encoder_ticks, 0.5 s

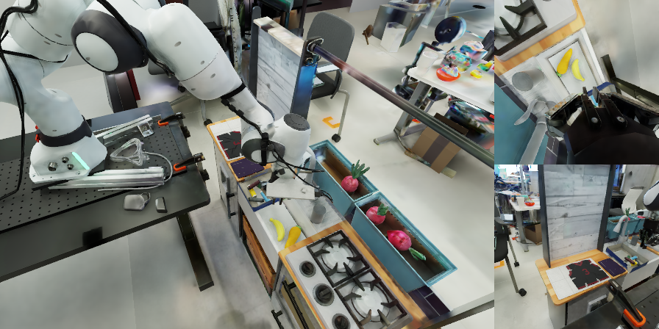R joints -37 57 7 -93 -13 146 -88, 559 -321 68, -6 1 -100, -92 40 6, 17. Camera 272 -754 811, 25 63 -74, 93 -38 0
1631,2694,2133,995,1901,3706,1050,17

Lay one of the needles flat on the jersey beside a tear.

1836,2516,2047,607,2036,3940,1531,17
